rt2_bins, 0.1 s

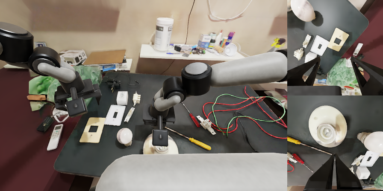R 290 8 90, -1 2 -100, 7 100 2, 5. L 339 271 155, 0 1 -100, -42 91 1, 88. Base. Camera 66 60 487, 70 -1 -71, -1 -100 0

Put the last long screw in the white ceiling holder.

0 114 124 129 126 128 128 255 128 128 128 128 128 128 2 128 128 128
